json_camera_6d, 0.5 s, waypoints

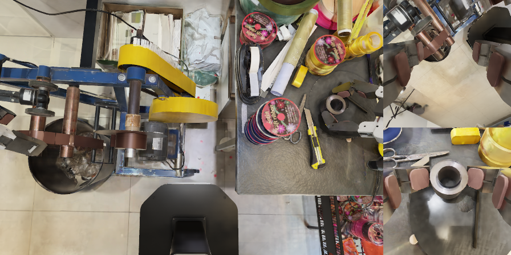R 424 -70 836, -56 -22 79, 52 -85 13, 38. L -421 13 674, 1 22 98, 74 66 -15, 102. Camera 838, 2 -13 -99
{"right": {"position": [0.424, -0.070, 0.836], "rotation": [-0.644, -0.483, -0.594, 0.517, -0.846, 0.128], "gripper": 0.038}, "left": {"position": [-0.421, 0.013, 0.674], "rotation": [0.677, -0.720, 0.153, 0.736, 0.660, -0.152], "gripper": 0.102}}

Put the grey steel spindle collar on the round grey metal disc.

{"right": {"position": [0.423, -0.070, 0.839], "rotation": [-0.648, -0.473, -0.597, 0.508, -0.852, 0.123], "gripper": 0.035}, "left": {"position": [-0.418, 0.012, 0.674], "rotation": [0.677, -0.720, 0.153, 0.736, 0.660, -0.153], "gripper": 0.102}}
